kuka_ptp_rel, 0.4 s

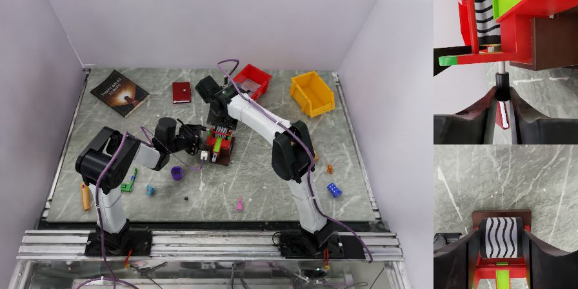R joints 40 129 116 -58 25 50, 409 -24 92, 50 -14 -85, -25 -97 1, 53. L joints -25 107 40 43 29 91, 401 62 67, 53 -77 -35, -37 16 -91, 16. Camera -200 28 953, 52 -3 -85, 0 -100 3

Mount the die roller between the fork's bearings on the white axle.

R: PTP_REL {A1 0.00, A2 0.00, A3 0.00, A4 0.05, A5 -0.02, A6 0.04}
R: GRIP(11.8)
L: PTP_REL {A1 -0.02, A2 -0.04, A3 0.07, A4 -0.02, A5 -0.04, A6 0.16}
L: GRIP(0.0)
